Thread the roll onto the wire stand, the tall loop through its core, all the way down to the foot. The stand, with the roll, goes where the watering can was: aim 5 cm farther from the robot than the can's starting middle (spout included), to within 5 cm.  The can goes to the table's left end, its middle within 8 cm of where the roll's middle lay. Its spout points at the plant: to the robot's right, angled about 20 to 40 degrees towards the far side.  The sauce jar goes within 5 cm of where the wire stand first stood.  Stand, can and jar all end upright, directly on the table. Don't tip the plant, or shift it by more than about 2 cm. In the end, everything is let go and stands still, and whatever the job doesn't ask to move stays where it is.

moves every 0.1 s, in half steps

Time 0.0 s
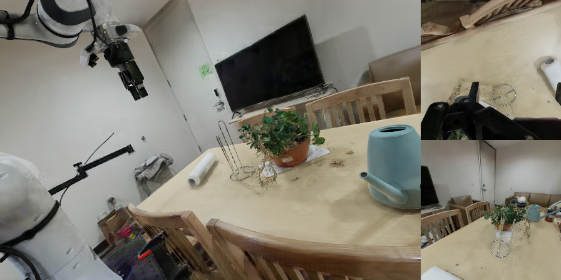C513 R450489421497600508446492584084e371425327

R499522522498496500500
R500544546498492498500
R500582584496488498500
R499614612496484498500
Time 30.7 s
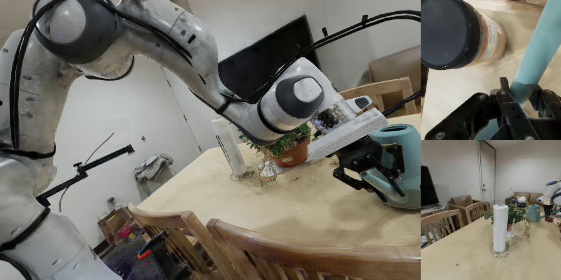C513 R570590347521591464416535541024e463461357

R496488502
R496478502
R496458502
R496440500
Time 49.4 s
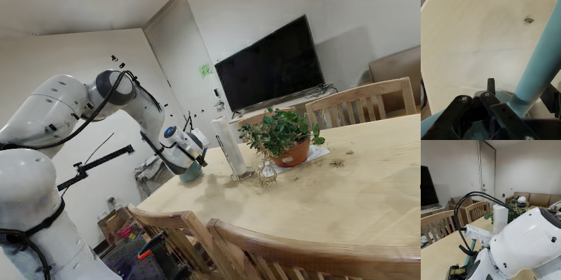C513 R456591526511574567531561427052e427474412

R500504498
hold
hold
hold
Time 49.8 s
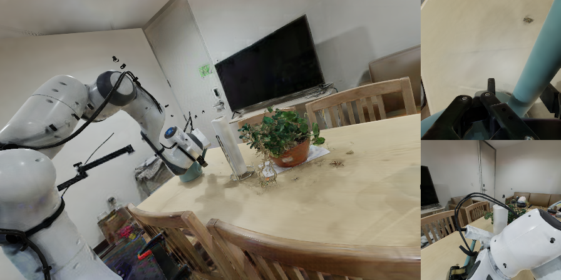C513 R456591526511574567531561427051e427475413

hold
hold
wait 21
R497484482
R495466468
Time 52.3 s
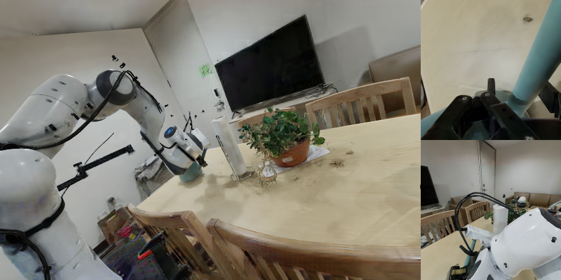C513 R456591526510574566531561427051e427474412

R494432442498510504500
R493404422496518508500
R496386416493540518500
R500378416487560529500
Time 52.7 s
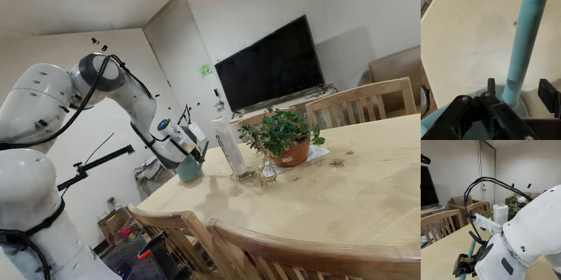C513 R457580517514576563521560423051e425460406

R505386422484572537500
R503394430486576543500
R509404432490576546500
R515414433492578548500
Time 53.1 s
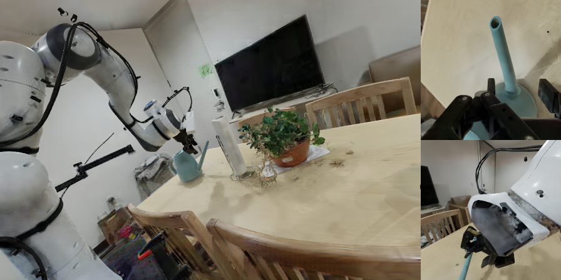C513 R458564508519584550480553418051e423444392

R519418433494580548500
R519416433498580550500
R517414429502580550500
R517410425504580548500
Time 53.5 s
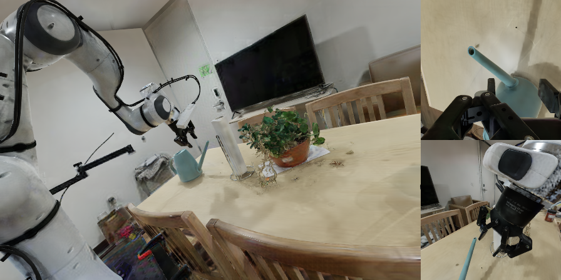C513 R460553497514590541439540432051e422434379

R520412415506580546500
R522410411508580544500
R530416403510582542500
R536418398512584538500
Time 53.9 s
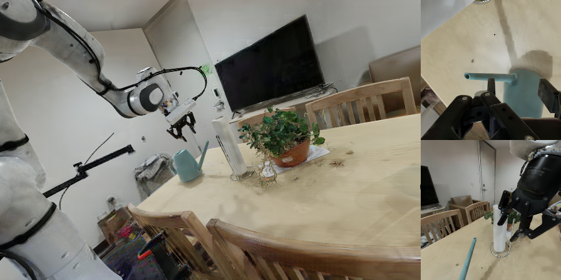C513 R462542483507592539411523462051e414427368

R550430394515588533500
R560438395517590529500
R574456399521592523500
R584470406525592519500
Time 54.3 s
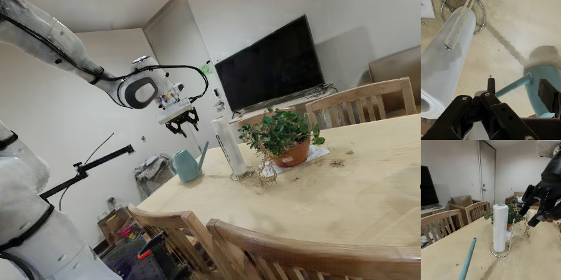C513 R469537467509591541400508503051e404423360

R595486422529590513500
R603500434530588507500
R592512462526572501500
R579520487520556499500
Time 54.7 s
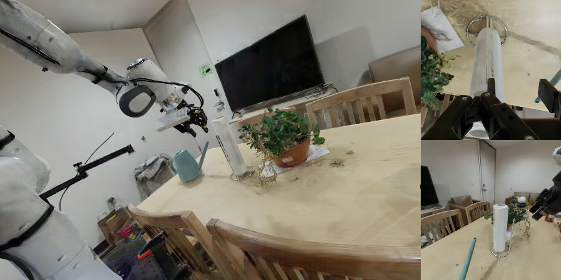C513 R479539455520587545407503537051e401422358

R556512510516536499500
R543502522512524499500
R533492529510516500500
R529484531510512498500
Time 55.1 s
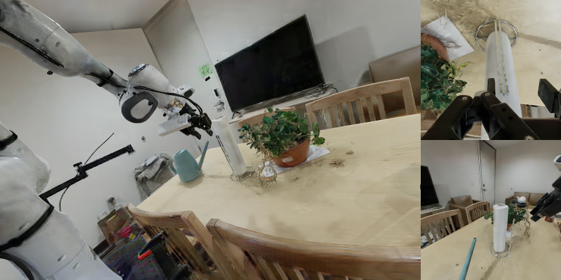C513 R483543452525586544412501547051e404422359

R529480531510510498500
R527480531510510498500
R523486531508508500500
R515492525506506500500
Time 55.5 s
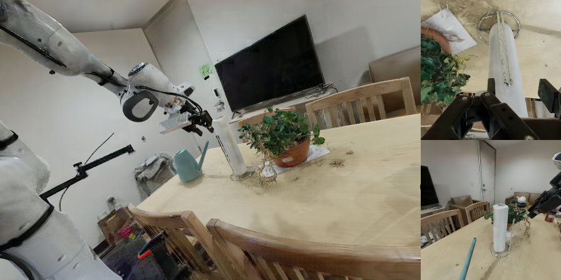C513 R485540455528584546414501551051e405423360

R511498516
R506502506
R504502498
R502500496
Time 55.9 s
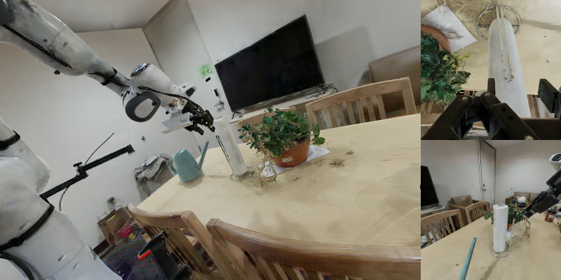C513 R486541457528584547415500552051e407423361

R500498496
R498496496
R498496496
R498498496
R498498496
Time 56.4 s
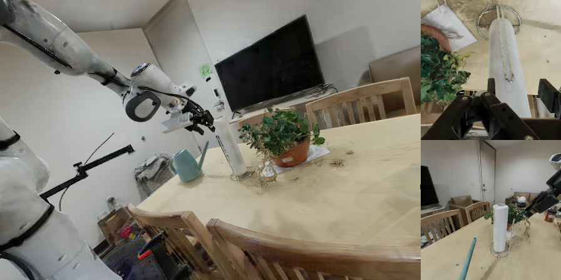C513 R486541457528584547414500552051e407423361

R498498496
R498498496
R498498496
R498498496
R498498496
R498498496
R498500496
R498502496
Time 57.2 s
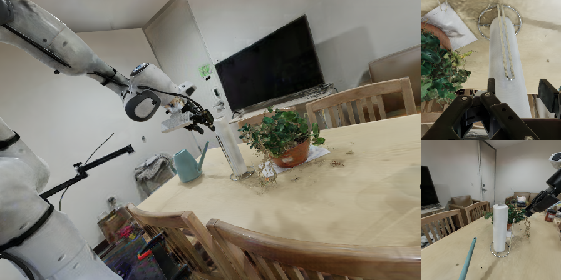C513 R487540457528584547414500551051e407423361

R496502496
R498502496
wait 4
R507522512500496502500
R513544523500494502500
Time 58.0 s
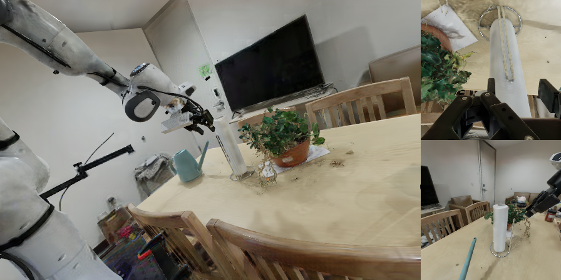C513 R486541456528584546414501551051e408423361

R522566535500492502500
R530582549502490500500
R537582558504492500500
R539580560
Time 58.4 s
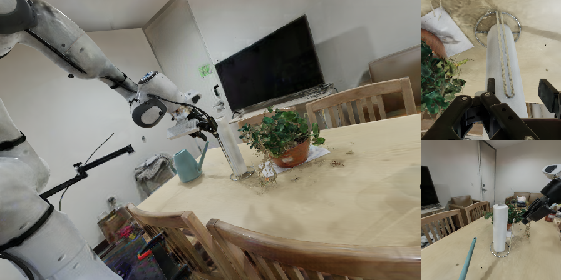C513 R487549458526585546412501548051e415426364

R538566552
R536552547
R530536537
R523524531
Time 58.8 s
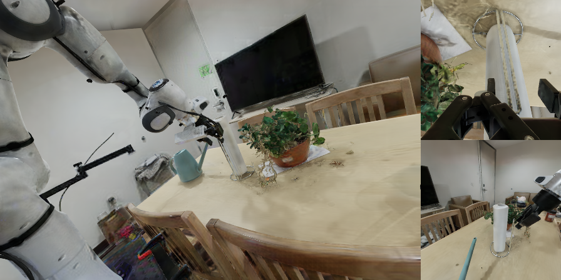C513 R490557463525585547412499548051e425431369

R519516525
R517510521
R515508519
R515508517
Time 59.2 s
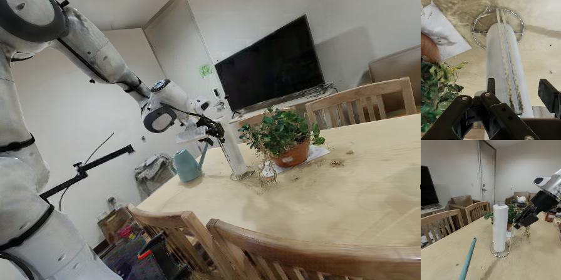C513 R490557464525585547412499548051e426432369

R513510517502498496460
R511510516502500498460
R509510512500500498460
R504506506500500500462
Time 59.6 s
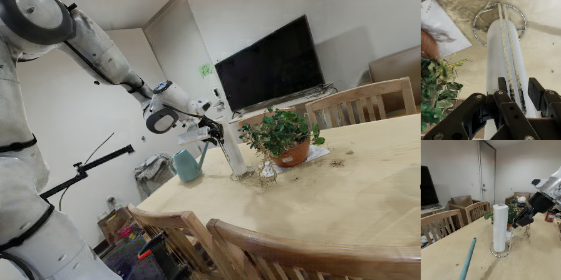C513 R492559466525584548412500547023e428433371

R502500502500500500472
R502496498500502500482
R502496496500502500484
R502496496500502500484
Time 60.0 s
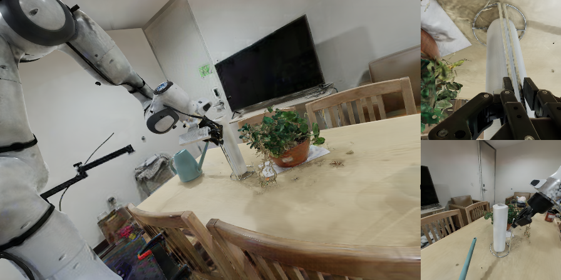C513 R492559467526584548412500547017e429434371

R502496496500500500484
R500496496
R500496496
R500496496
R500496496
R500486496
R500476496
R500456496
R496438498
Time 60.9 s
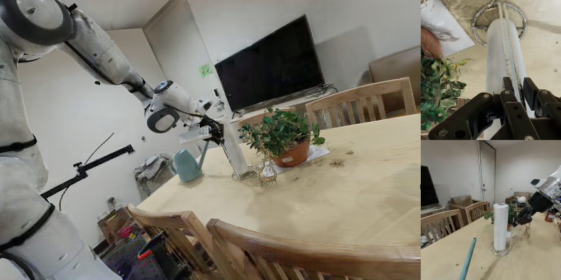C513 R493558466526584548412501548017e427433371

R490422502
R486412505
R482432503
R482456497
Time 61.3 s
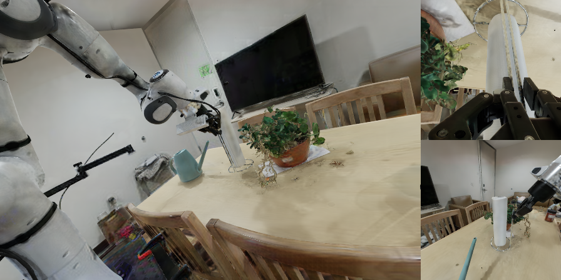C513 R494547467527583549412501547017e420429369

R480482491
R482496489
R482500489
R484498493
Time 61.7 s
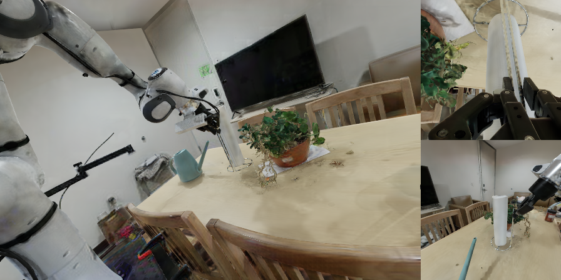C513 R493547467526583549412501547017e419428369

R486494495
R490492496
R494492496
R498496498
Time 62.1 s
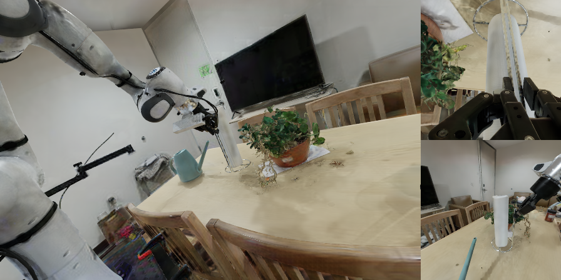C513 R492546466525584548412500547017e417428368

hold
hold
hold
hold
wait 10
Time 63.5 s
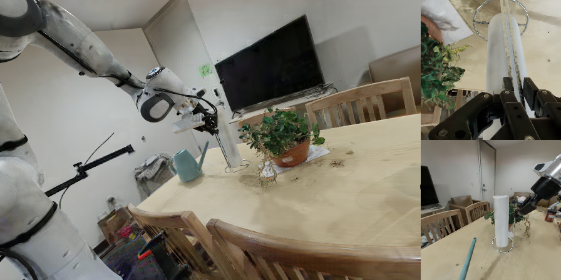C513 R492546466525584548412500547017e417427367

hold
R502498504
R502498504
R502498504
R500476498
R498454490
R488432456500498500490
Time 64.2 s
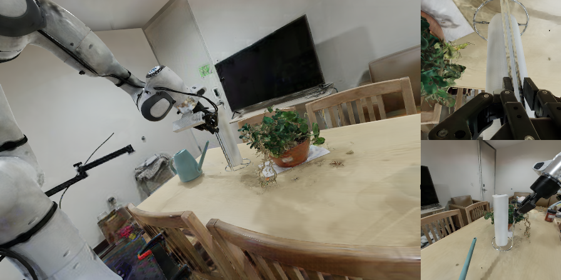C513 R493544466526584548412500547017e416427366

R475416423500494500490
R458420370500492500490
R444432324500488500490
R441456288500488498490
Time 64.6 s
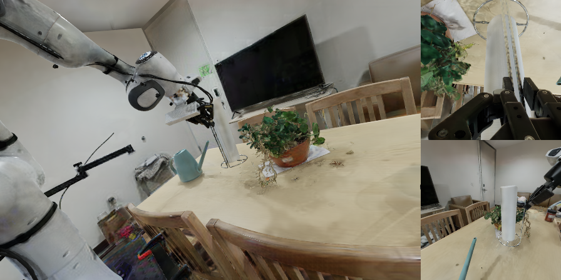C513 R491535452523584550410499544017e404422357

R440472274502490498490
R448486270502496498490
R456492272504500498490
R476494277504508496490
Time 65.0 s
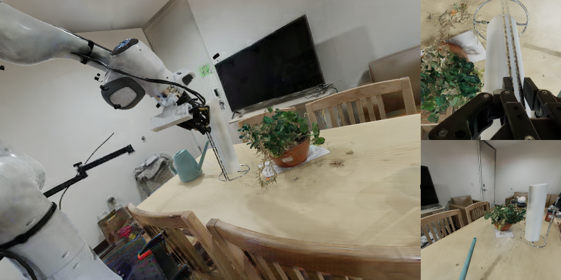C513 R488533424523584549410499543017e389420344

R495492284506516496490
R527492297506526496490
R554494308506532496490
R587498330504538496490
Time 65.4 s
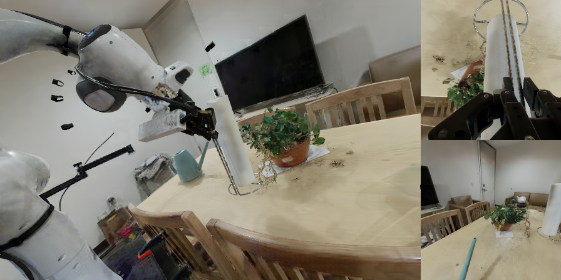C513 R495533389532582547418499558017e378422336

R612504347502542496490
R643510374500544496490
R670516393500544496490
R691526416500542498490
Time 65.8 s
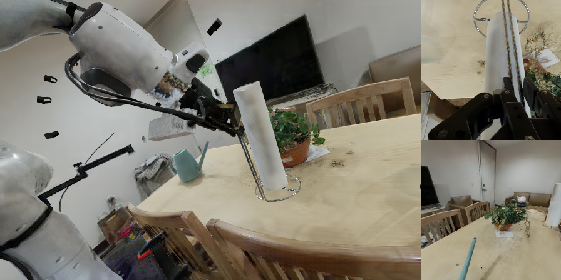C513 R513532370543581540434499575017e388421337

R705536429498540498490
R712544445496536498490
R716548457496532498490
R717552467498528498490
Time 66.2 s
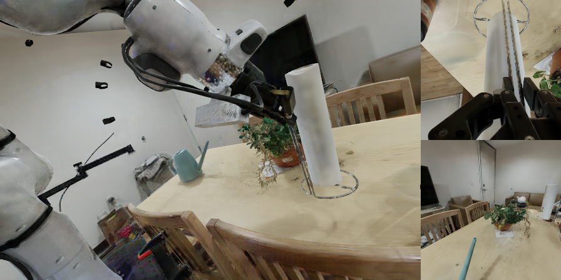C513 R541536362550581532447499585017e413423345

R717554473500528498490
R701556477500526496490
R683558482500524496490
R646564488502520496490
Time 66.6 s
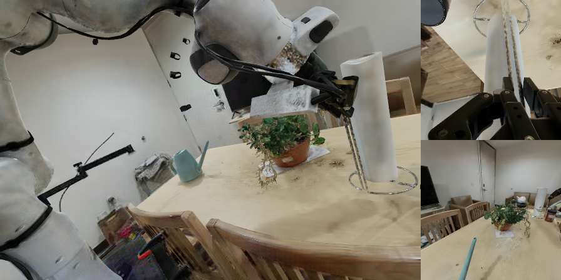C513 R567543359553581526456500590017e436433352

R614568491502516498490
R570568491502512498490
R538564492502510496490
R518550493504506496490
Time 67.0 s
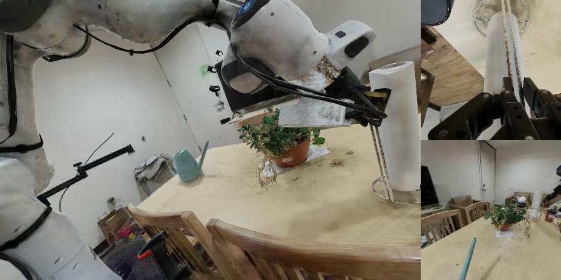C513 R577552359553581523460500592017e447441355

R510538496502504496490
R508526494
R508518494
R508512494
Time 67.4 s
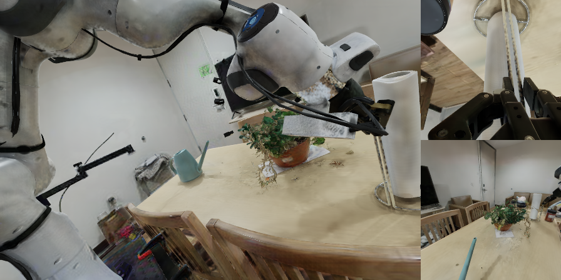C513 R577557359554581523461499592017e450444355

R506508494
R504508494
R502508494
R502508494500500496535
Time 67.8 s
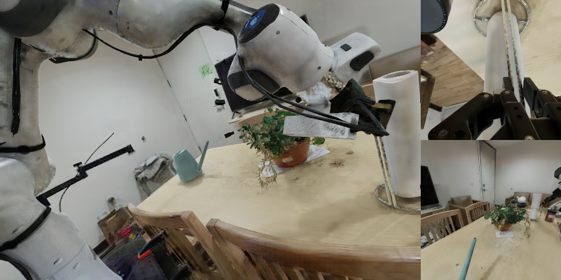C513 R578557359554581524461499592017e450444355

R502508494500500496535
R502508494500500498534
R500508494500500498525
R498508496500500500516
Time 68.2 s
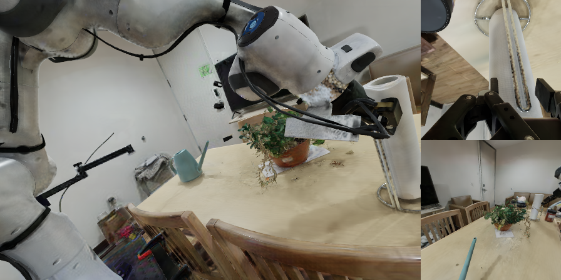C513 R578558358556580524461500592048e450444354

R498508500500500500506
R498504502
hold
hold
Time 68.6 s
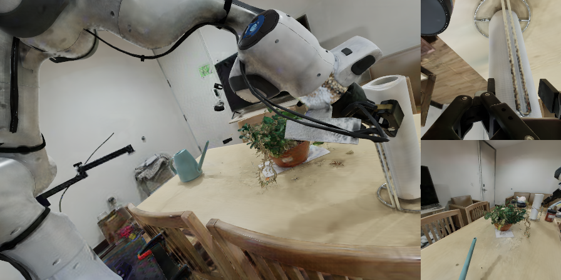C513 R578558358555580524461500592051e450444354

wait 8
R484478493
R469458487
R451434474500500504500
R428416463502500508500
R419426433507502518513
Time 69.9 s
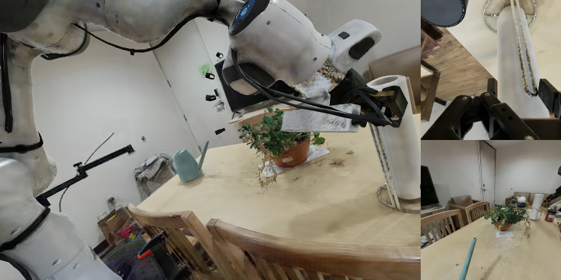C513 R577551353557579522462502592052e447440352

R414446412511502526513
R435496393508506536522
R457540384502510542512
R488588396490514546520
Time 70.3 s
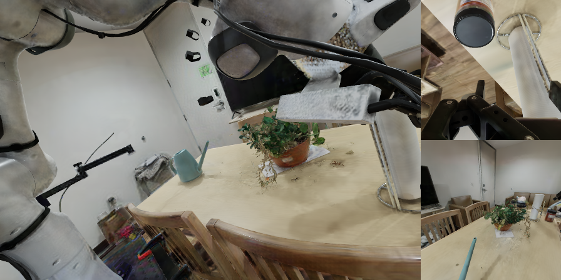C513 R571546338548585523463496593073e442436348

R518616411478516547511
R536622442478514537509
R543616466479510529500
R531582487487508521500
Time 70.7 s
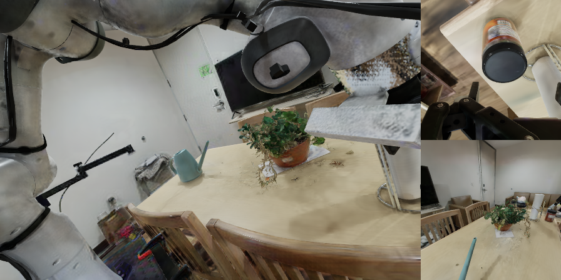C513 R573561326534593512469499595084e452445349

R518544493493506514500
R506514496496504510500
R498498494498504508500
R492496496498504508500
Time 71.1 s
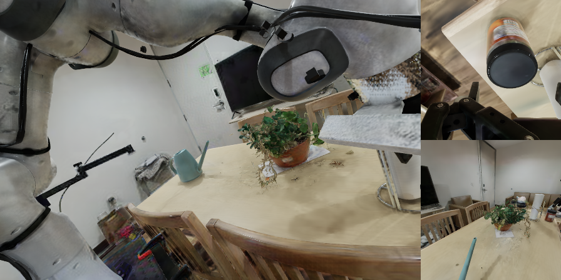C513 R576567326532594509469501595084e457451351

R488500497498504510500
R488502501500504508500
R492502502500504506500
R496502502
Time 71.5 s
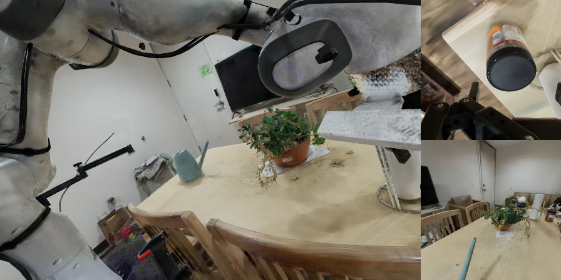C513 R575566325529595509470500596084e457451351

hold
hold
hold
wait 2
R506524500
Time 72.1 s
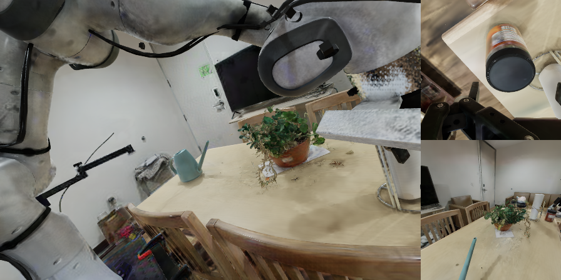C513 R575567326528596508471500596084e457451351

R514544503
R520564505
R528576507
R534574507
